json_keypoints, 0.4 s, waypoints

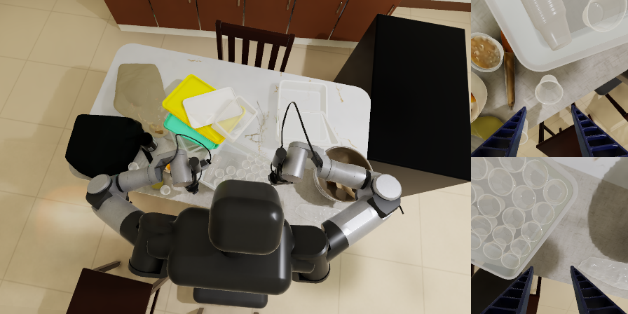R 251 -191 153, 0 0 -100, 19 -98 0, 48. L 227 208 85, 0 0 -100, -71 -70 0, 59. Camera 28 -2 1201, 30 1 -95, 8 -100 1
{"right": {"points": [250.4, -190.9, 272.7, 244.5, -157.5, 152.7, 257.5, -224.3, 152.7]}, "left": {"points": [226.8, 207.9, 205.3, 199.0, 180.6, 85.2, 255.2, 235.6, 85.4]}}

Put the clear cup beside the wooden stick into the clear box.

{"right": {"points": [248.4, -198.3, 273.9, 242.5, -165.0, 153.8, 254.6, -232.2, 154.0]}, "left": {"points": [226.9, 207.2, 205.2, 199.0, 180.3, 85.1, 255.1, 234.9, 85.3]}}
